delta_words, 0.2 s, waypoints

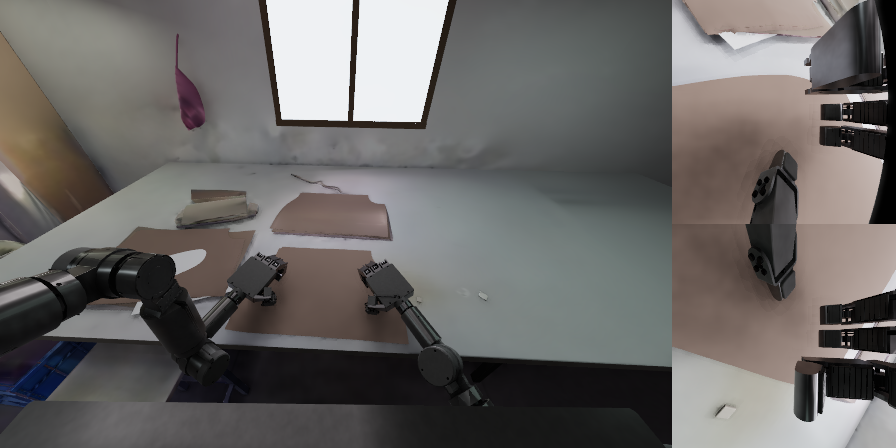R 129 627 436, -8 96 25, -6 25 -97, 43, tips -59 -65 138, -69 -116 136, -45 -133 135, -6 -90 64. L -210 627 464, 7 98 16, 3 -17 99, 43, tips -57 83 128, -63 132 123, -41 157 128, -11 105 32. Base. Camera 660, 1 61 79, 100 -1 0

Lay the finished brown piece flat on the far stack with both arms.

R down 12 near 4 tipaway 0 open 2t500500500i500500500m500500500r500500500 L left 4 down 14 near 4 tipleft 1 open 2t500500500m500500500r500500500
